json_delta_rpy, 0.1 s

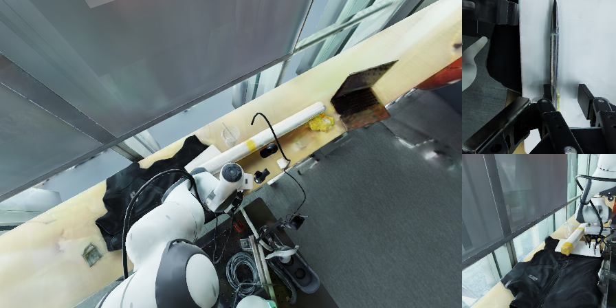R 449 -185 33, -1 -1 -100, 98 22 -1, 34. Camera 336 -93 986, 27 -18 -94, -51 -86 2

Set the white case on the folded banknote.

{"arm": {"position": {"x": 0.4, "y": 0.4, "z": -0.4}}}
